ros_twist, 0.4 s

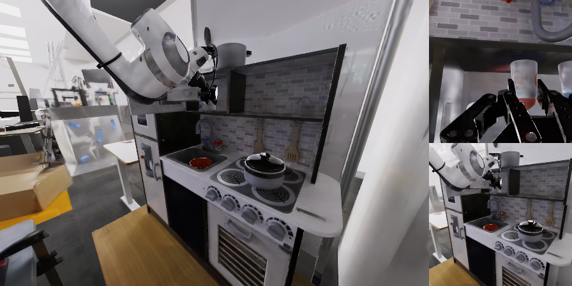R 761 -14 324, 83 7 -55, -9 100 -1, 31. Camera 281 -414 324, 75 60 -29, 62 -78 -1

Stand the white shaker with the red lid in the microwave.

twist: {linear: {x: 0.028, y: 0.004, z: -0.017}, angular: {x: 0.00, y: -0.01, z: 0.00}}
gripper: {position: 0.000}
